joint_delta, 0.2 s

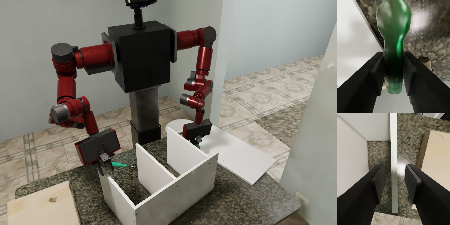R joints 163 -77 62 56 -146 102 5, 546 -387 284, 33 7 -94, 21 -98 0, 30. L joints -114 -111 140 -67 -12 103 -48, 372 149 75, -14 1 -99, -12 -99 1, 23. Camera 1285 -494 1039, -73 38 -56, 46 89 0

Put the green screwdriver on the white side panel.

R500500500500500500500501 L534578462375494551499477
